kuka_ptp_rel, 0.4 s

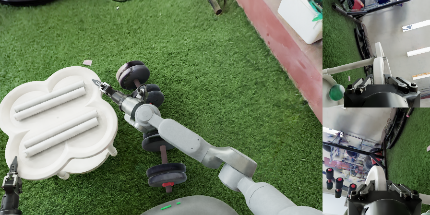R joints -20 89 -18 60 103 0 7, 724 192 400, 79 59 -15, 4 -30 -95, 21. L joints 99 -48 -56 -97 -121 14 15, 464 511 398, 99 -6 -12, 10 -23 97, 21. Camera 131 61 1245, 43 -11 -90, -25 -97 0

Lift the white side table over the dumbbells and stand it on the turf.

R: PTP_REL {A1 1.52, A2 1.29, A3 -6.57, A4 -10.45, A5 4.78, A6 2.83, A7 -9.45}
R: GRIP(0.0)
L: PTP_REL {A1 -5.81, A2 -2.71, A3 5.67, A4 8.56, A5 5.62, A6 0.55, A7 5.87}
L: GRIP(0.0)
